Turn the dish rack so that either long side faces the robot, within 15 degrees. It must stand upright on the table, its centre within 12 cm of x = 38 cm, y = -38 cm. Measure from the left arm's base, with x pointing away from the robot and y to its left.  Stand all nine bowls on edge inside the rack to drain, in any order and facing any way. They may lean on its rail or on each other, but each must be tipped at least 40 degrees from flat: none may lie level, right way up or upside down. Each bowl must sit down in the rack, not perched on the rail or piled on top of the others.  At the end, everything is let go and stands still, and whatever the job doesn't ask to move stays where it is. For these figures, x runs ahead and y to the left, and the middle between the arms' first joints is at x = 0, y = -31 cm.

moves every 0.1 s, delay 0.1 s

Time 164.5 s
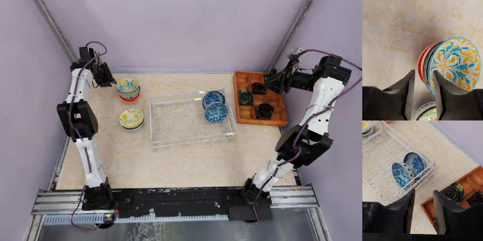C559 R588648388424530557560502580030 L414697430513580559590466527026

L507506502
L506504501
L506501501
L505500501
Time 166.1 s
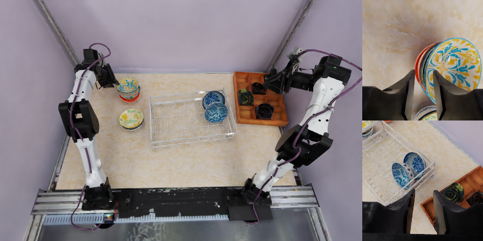C559 R588648388424530557560502580030 L416699430512579560591467526026

L501503499
L501503499
L500503500
L500502500
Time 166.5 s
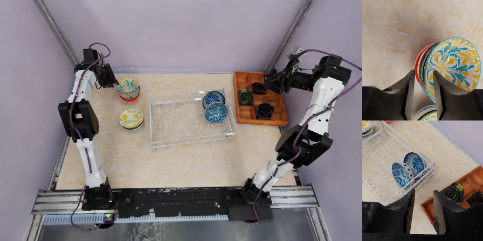C559 R588648388424530557560502580030 L416699430512579560591467526026

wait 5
L501503500
L501504500
L501504500
L500504500
L500504500
L500503500
L501503500
hold
hold
hold
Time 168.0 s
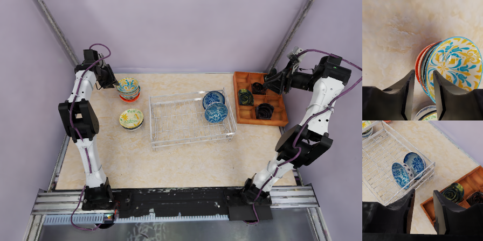C559 R588648388424530557560502580030 L416700430512579560591467526026

hold
hold
hold
L500500500500500500475
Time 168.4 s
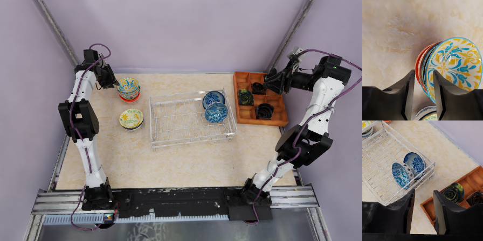C559 R588648388424530557560502580030 L416700430512579560591467526026

L500500500500500500475
L500500500500500500485
hold
L498501499
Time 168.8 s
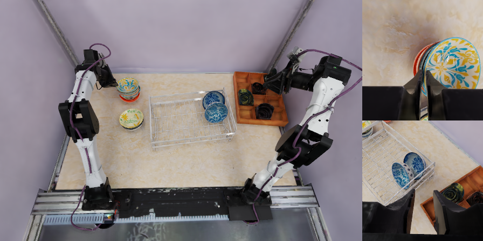C559 R588648388424530557560502580030 L417700430513579560590465525004

L498501499
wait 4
L499498499
L499496500
L499489500
L500482501
L500469500501500501498
L500461500503501500498
L502451499508503500498
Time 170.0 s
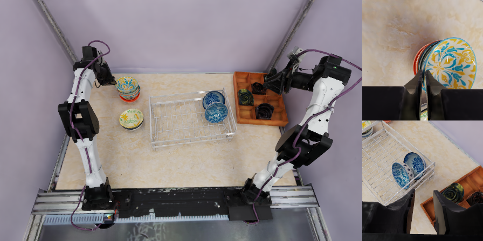C559 R588648388424530557560502580030 L416694430511579560591467526003

L504442496512504499498
L511435492516509501498
L516421488521513502498
L526417485526519504498
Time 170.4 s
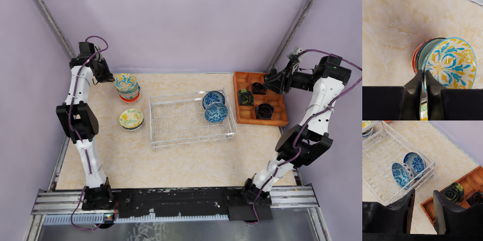C559 R588648388424530557560502580030 L416686428510577563592469523003

L533422486529524506498
L544437487528530509498
L554450489526535511498
L559460491524539514498
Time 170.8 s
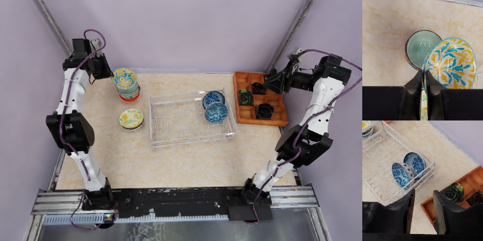C559 R588648388424530557560502580030 L423670420517567573597474501003

L560466489523540515498
L559467487523540516498
L559465485523540516498
L559463484524541516498
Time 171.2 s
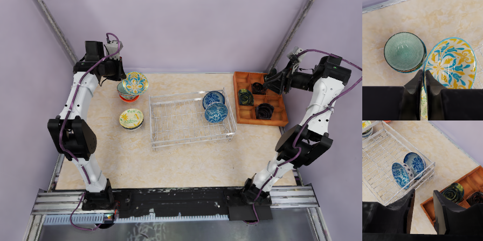C559 R588648388424530557560502580030 L440667416533562571593491464003

L559463483523541516498
L558466480522541516498
L558469477520540516498
L557467476520540516498
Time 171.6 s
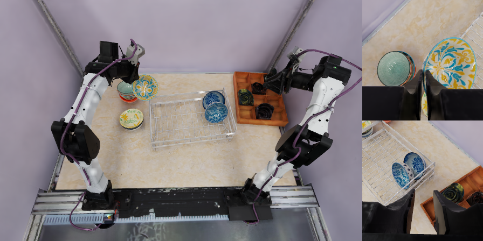C559 R588648388424530557560502580030 L457664411548560564573513433003

L557463477521540515498
L554467479520538514498
L551478481517536514498
L544497485512532513498
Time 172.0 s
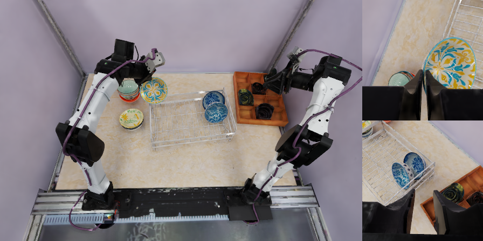C559 R588648388424530557560502580030 L474657403558561554541535416003

L539512489509528511498
L530528494505522509498
L525536497503517506498
L519543501501512504498
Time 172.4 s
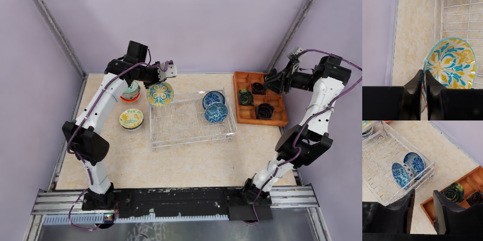C559 R588648388424530557560502580030 L484661398562566543515544412003

L516544506501508501498
L514534511503506498498
L514526513504504497498
L514515514505504496498
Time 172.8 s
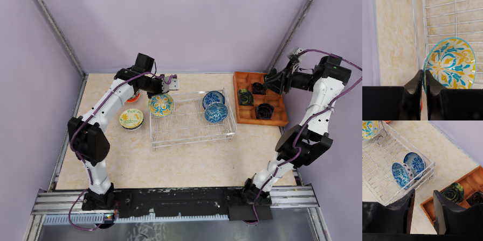C559 R588648388424530557560502580030 L485676396560571536507540409003

L512511512504503496498
L510506510503503497498
L510503509503503497498
L509501508503503497498
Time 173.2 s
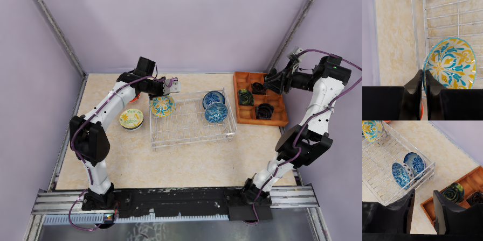C559 R588648388424530557560502580030 L486679398561570537507542409003

L509501508502503497498
L509502507502503497498
L508501507502503497498
L508500506502502497498
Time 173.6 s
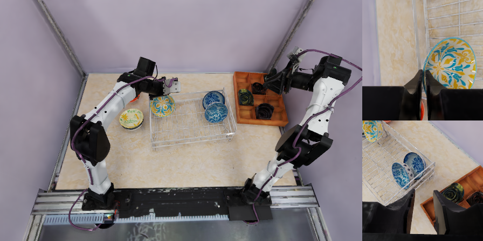C559 R588648388424530557560502580030 L486680398561570537506543410003

L507498504501502497498
L505496501501502498498
L504496500
L502496500
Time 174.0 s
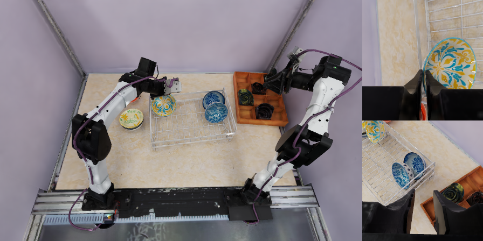C559 R588648388424530557560502580030 L488681400563569537506543410003

L501496500
L501496500
L501497501
L500497501
